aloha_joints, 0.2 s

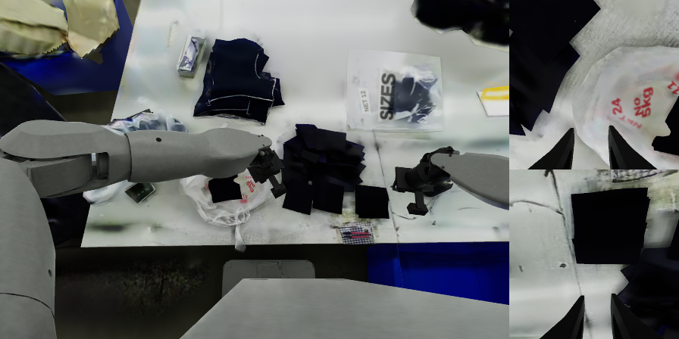R joints -40 -70 85 97 62 34 39, 397 -395 167, 2 0 -100, 11 99 0, 21. L joints 59 32 -108 -89 -25 6 49, 449 26 144, 4 -15 -99, -47 87 -15, 28. Torso joints -36. Base. Head 0 69. Camera 159 62 955, 36 1 -93, 0 -100 -1
[1.027, 0.556, -1.883, -1.553, -0.435, 0.112, 0.848, 0.31, -0.695, -1.219, 1.488, 1.701, 1.074, 0.587, 0.687, 0.23, -0.036, 0.000, 0.000, 0.000, 0.000, 1.205]

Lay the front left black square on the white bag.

[0.985, 0.523, -1.824, -1.528, -0.569, 0.001, 0.899, 0.31, -0.695, -1.219, 1.488, 1.701, 1.074, 0.587, 0.687, 0.25, -0.036, 0.000, 0.000, 0.000, 0.000, 1.205]
